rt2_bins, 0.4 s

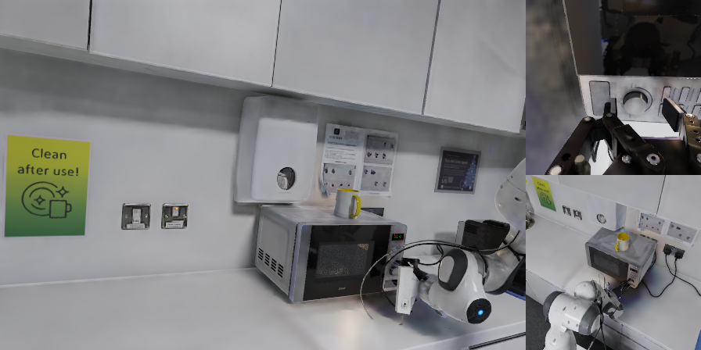R 625 -49 93, 95 -29 -11, 11 -4 99, 60. Camera -123 937 480, 87 -49 -9, -48 -87 11

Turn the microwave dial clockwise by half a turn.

0 132 128 127 128 128 128 81
